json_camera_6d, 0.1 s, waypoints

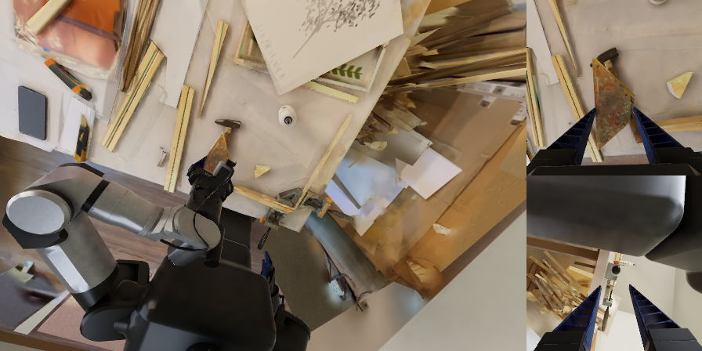R 6 335 942, -17 -96 -24, -22 28 -94, 51. L -149 -34 724, 4 -68 73, 79 47 39, 73. Camera 769, 1 41 -91
{"right": {"position": [0.006, 0.335, 0.942], "rotation": [-0.962, 0.106, 0.252, -0.215, 0.276, -0.937], "gripper": 0.051}, "left": {"position": [-0.149, -0.034, 0.724], "rotation": [0.609, -0.562, -0.559, 0.792, 0.470, 0.389], "gripper": 0.073}}

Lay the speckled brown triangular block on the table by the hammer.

{"right": {"position": [0.006, 0.335, 0.942], "rotation": [-0.964, 0.103, 0.244, -0.209, 0.274, -0.939], "gripper": 0.050}, "left": {"position": [-0.200, -0.080, 0.755], "rotation": [0.529, -0.611, -0.590, 0.849, 0.372, 0.376], "gripper": 0.050}}
